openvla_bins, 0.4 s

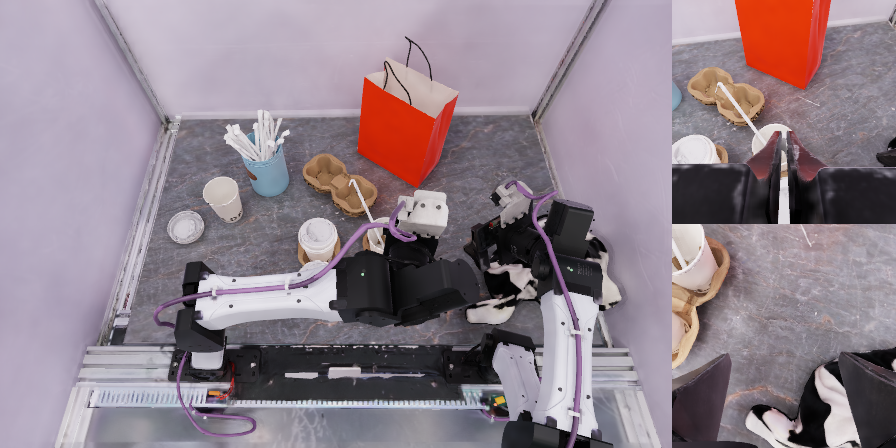R 305 27 837, -39 -34 86, 87 -45 22, 85. L 120 -7 686, 15 -78 61, 99 12 -8, 4. Camera 953, -3 -49 -87

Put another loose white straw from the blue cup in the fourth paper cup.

128 128 128 128 128 128 255 131 130 128 128 128 128 4
